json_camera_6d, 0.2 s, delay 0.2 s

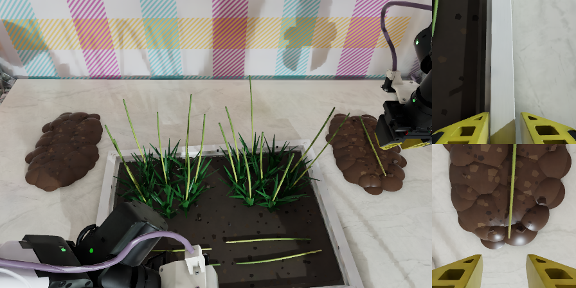R 341 0 660, -4 56 83, 100 -1 5, 31. L -37 248 531, 63 50 59, 8 72 -69, 23. Camera 585, 0 -68 -73
{"right": {"position": [0.341, 0.000, 0.660], "rotation": [-0.035, -0.828, 0.559, 0.999, -0.006, 0.054], "gripper": 0.031}, "left": {"position": [-0.037, 0.248, 0.531], "rotation": [0.769, -0.483, -0.418, 0.076, 0.719, -0.690], "gripper": 0.023}}

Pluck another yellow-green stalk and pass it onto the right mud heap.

{"right": {"position": [0.313, -0.002, 0.572], "rotation": [-0.188, -0.979, 0.077, 0.935, -0.155, 0.318], "gripper": 0.032}, "left": {"position": [-0.049, 0.224, 0.506], "rotation": [0.686, -0.582, -0.436, 0.246, 0.750, -0.613], "gripper": 0.042}}
